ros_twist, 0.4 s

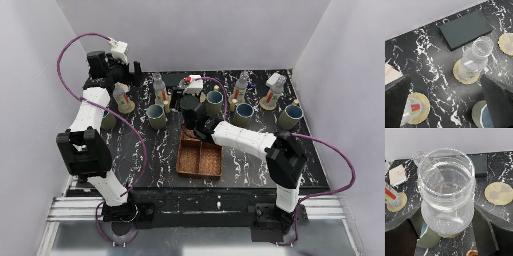R 418 99 241, 96 25 -9, 22 -95 -23, 60. L 528 307 250, 86 -36 -37, -38 -93 1, 90. Camera -98 44 853, 50 1 -86, 1 -100 -1

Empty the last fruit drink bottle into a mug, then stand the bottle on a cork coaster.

right_twist: {linear: {x: 0.069, y: -0.064, z: -0.091}, angular: {x: 0.15, y: 0.44, z: -0.39}}
right_gripper: {position: 0.019}
left_twist: {linear: {x: 0.000, y: 0.000, z: 0.000}, angular: {x: 0.00, y: 0.00, z: 0.00}}
left_gripper: {position: 0.090}
